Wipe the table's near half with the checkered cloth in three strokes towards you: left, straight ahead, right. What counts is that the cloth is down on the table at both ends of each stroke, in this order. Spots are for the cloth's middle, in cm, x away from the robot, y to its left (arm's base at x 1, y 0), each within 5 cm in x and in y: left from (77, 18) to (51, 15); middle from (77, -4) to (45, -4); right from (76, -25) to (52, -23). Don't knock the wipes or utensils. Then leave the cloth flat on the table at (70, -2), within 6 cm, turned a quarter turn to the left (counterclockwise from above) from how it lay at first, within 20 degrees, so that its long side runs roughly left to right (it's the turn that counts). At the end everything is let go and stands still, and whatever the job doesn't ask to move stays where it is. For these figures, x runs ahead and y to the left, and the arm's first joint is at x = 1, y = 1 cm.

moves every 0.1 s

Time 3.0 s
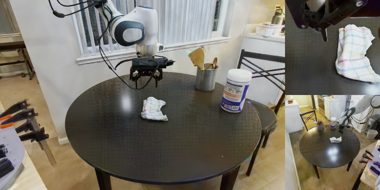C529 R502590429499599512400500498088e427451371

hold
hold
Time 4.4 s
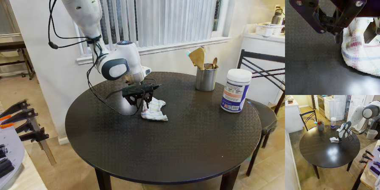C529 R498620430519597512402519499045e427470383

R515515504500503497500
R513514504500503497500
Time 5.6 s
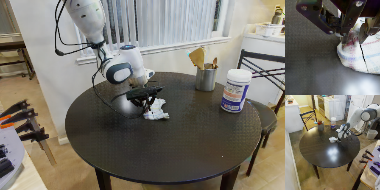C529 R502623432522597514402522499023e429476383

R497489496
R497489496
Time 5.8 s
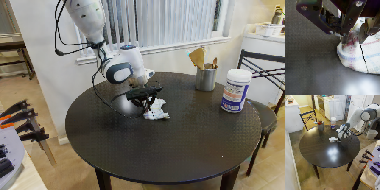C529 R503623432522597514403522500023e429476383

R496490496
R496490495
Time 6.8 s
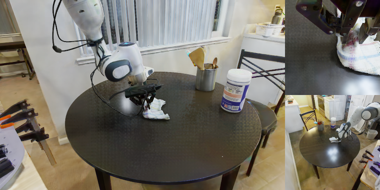C529 R502620431522597512403522501022e428473383

hold
hold
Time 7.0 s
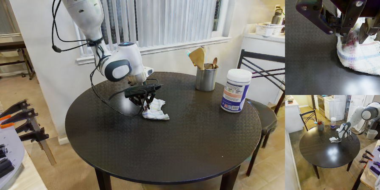C529 R501620431522597512402522501022e427473383

R501501501
R501501501
R501501501
R501501501
R501501501
R501501501
R501501501
R501501501
R501501501
R501501501
R501501501
R501501501
R494500511499498500490
R486500521499496500490
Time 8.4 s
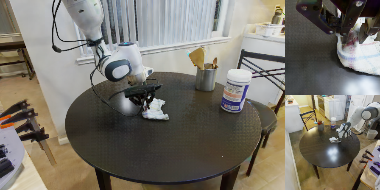C529 R501620432522597512402522500022e427473384

R471499540498493501490
R459498555498491501490
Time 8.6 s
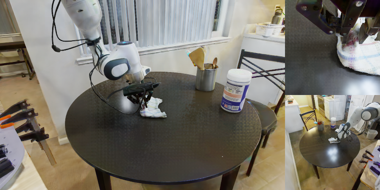C529 R496620437520597512402521496022e425473386

R452499564497489500490
R450500567497488500490
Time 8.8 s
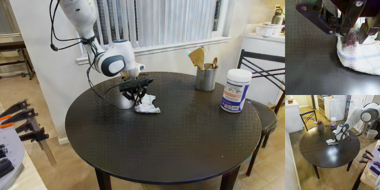C529 R490619445519597512402520492022e421473389

R451505566497488500490
R454509564497489500490
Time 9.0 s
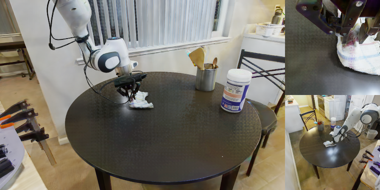C529 R479619458517598512403519483022e414473395

R459515561497489499490
R462519560497490499490
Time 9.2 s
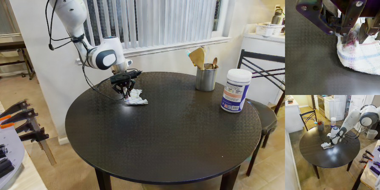C529 R473619465516598512404518478022e411474397

R470518551498491498490
R477516543498493498490
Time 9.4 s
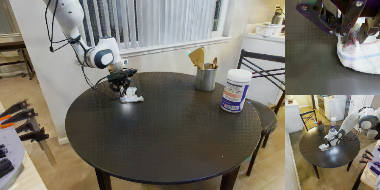C529 R466621473515598511405518473022e407478400

R489513529499496498490
R498510518
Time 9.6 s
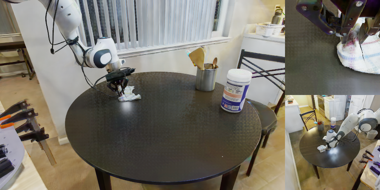C529 R462622479515598510406518469022e404481402

R496507497500497499490
R490506481500495500490
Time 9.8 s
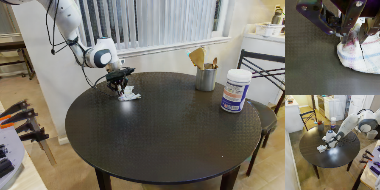C529 R462622479516598510407518469022e404481402

R475504456500490501490
R460501434500486502490
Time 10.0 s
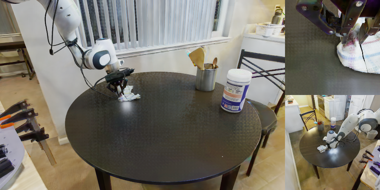C529 R462623478517598511408520467022e404481402

R446500414498483503490
R437498403497482504490
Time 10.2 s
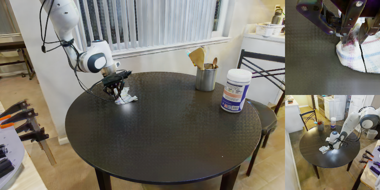C529 R456623467516598513411521459022e405474400

R431498398497481505490
R428499397497481505490
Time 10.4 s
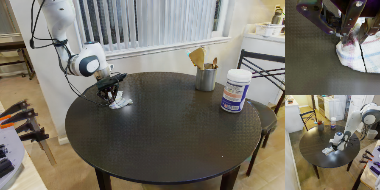C529 R449623455515598514415520452022e406468398

R430500399497482505490
R433501403497482505490
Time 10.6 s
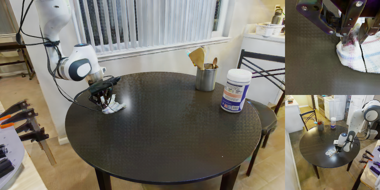C529 R441623443512598515419518444022e408463395

R442502417497485504490
R450502430497487504490
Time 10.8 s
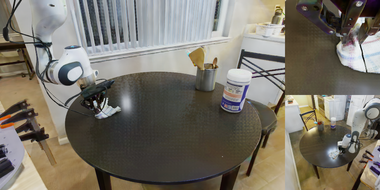C529 R435623434511598515422518440022e409461394

R463502450497491504490
R473502465498494503490
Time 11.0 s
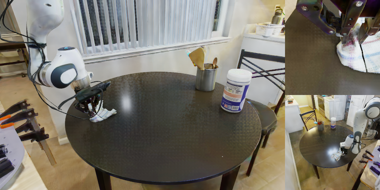C529 R430623427509599514425516436022e409460393

R496499481498496502490
R515497491499497502490
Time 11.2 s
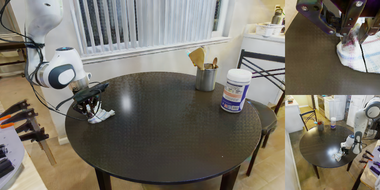C529 R429623425508599514425515435022e409459393

R545492500500497501490
R571488508
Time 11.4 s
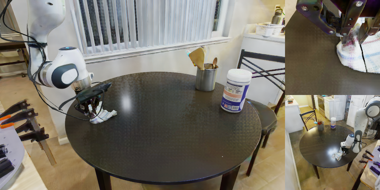C529 R434623424508599513426514435022e413459390

R590487516
R597486522502498499490
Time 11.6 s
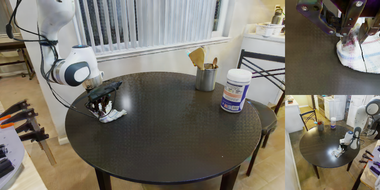C529 R448621425508599512425514435022e419459385

R597491526503498499490
R593496528503498499490
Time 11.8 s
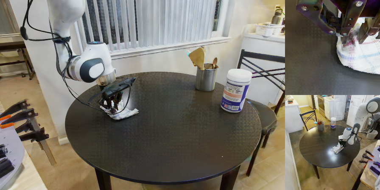C529 R460619426509599512425515435022e424458381

R590506531503497499490
R590515532504497499490
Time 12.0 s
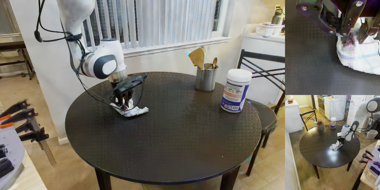C529 R477617430510599512426515435022e430461375

R588523533504497500490
R587527532504498500490
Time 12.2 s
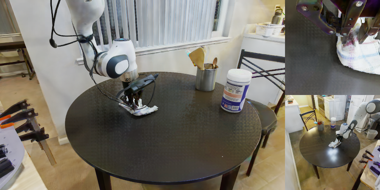C529 R489618433510599512426516435022e434467373

R575525529504498500490
R563521527505498499490
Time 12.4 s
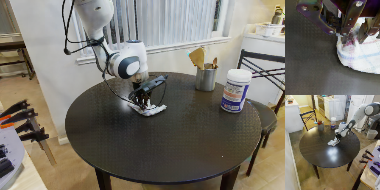C529 R500620435510599513426516435022e438474371

R543516523504498499490
R527512519504498499490
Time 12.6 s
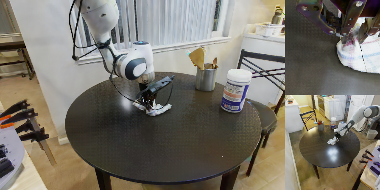C529 R506622437511599513426517435022e439480370

R514509516503498500490
R507507513503498500490
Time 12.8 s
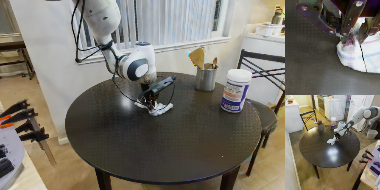C529 R508623438511598514426517435022e439482370

R503505510503498501490
R502505508503498501490
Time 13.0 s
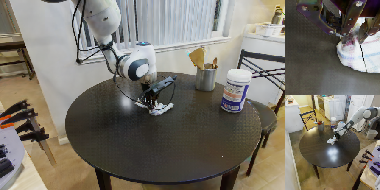C529 R509623438511598514426518435022e439483370

R501505507503498501490
R501505507503498500490
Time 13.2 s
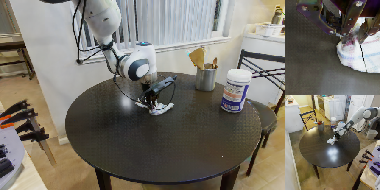C529 R509623439511598515426518435022e440483370

R501505506
R500504505
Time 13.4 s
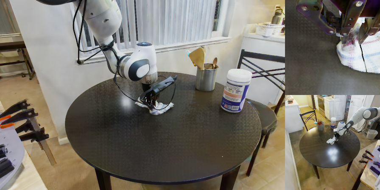C529 R509623440511598516427518434022e440484370

R499504503
R499504502
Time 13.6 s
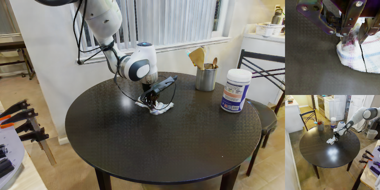C529 R509623440511598516427519434022e440484369

R498503502
R498503501
R488503491
R478502481500500501490
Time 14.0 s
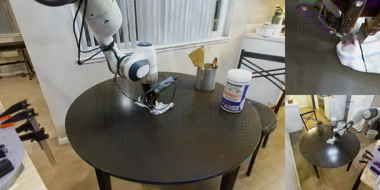C529 R510623440511598516427519434021e440484369

R458500460
R438499440498499502490
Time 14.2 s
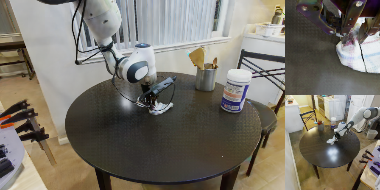C529 R508623439512597519427522435021e440482368

R420499421496499504490
R410498408494499504490
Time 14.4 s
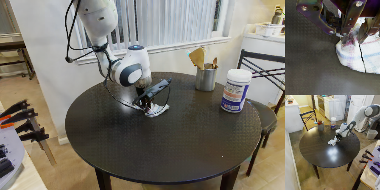C529 R503623434513597521428523435021e441478367

R405498401493499505490
R403498398493500505490
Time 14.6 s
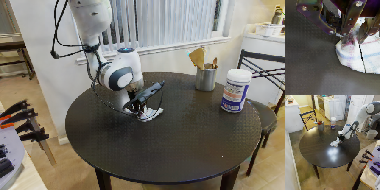C529 R493623425513597520430523433021e440472365

R402499397493501506490
R402499398493502506490
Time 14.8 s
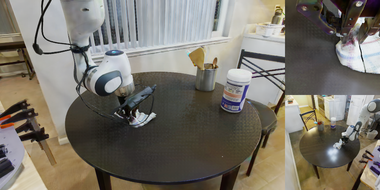C529 R481623412512597520431522431021e439466364

R404500401493502506490
R407502405493502506490
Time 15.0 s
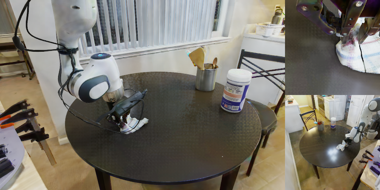C529 R471623401511597519431522431021e438463363

R418502418493502506490
R429502430493502506490
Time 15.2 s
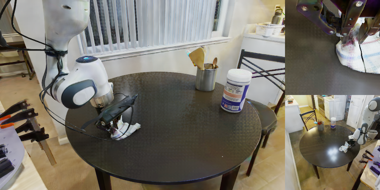C529 R462623392511598519431521431021e437461364

R445501446493502506490
R457501458494502506490
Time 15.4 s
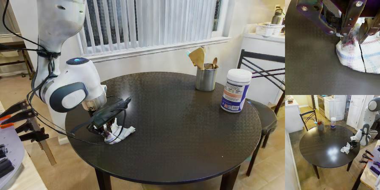C529 R458623388510598518430520431021e437461364

R482499471495502505490
R503497481495502504490
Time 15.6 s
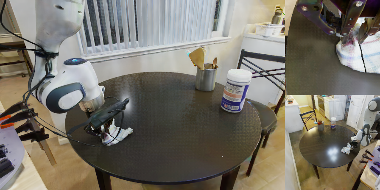C529 R455623386509598517431519431021e437461364

R533493490496501503490
R562489498497502502490
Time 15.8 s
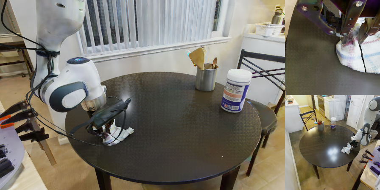C529 R458623386508598516431517429021e438460361

R586487506499503501490
R599486511500503499490
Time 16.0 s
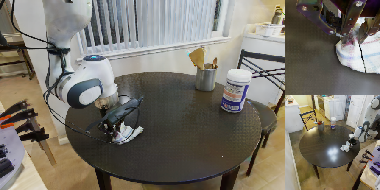C529 R471622387507599515431516430021e440459355

R600487515501502499490
R597492518502501498490
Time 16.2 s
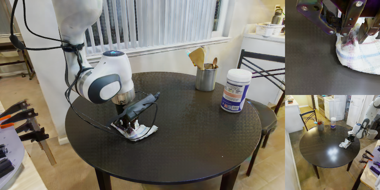C529 R487619389508598515430517430021e443460347

R594500522
R593507524502500499490
